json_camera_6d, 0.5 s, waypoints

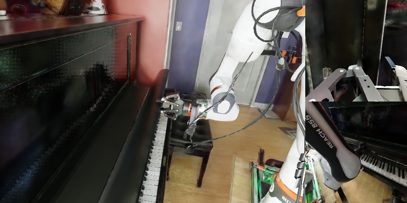R 26 14 892, -99 -11 13, 4 -90 -44, 39. Camera 611, 8 -90 -43
{"arm": {"position": [0.026, 0.014, 0.892], "rotation": [-0.159, 0.428, -0.890, 0.040, -0.898, -0.439], "gripper": 0.039}}

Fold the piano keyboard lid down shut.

{"arm": {"position": [0.021, 0.011, 0.887], "rotation": [-0.148, 0.425, -0.893, 0.047, -0.899, -0.436], "gripper": 0.087}}
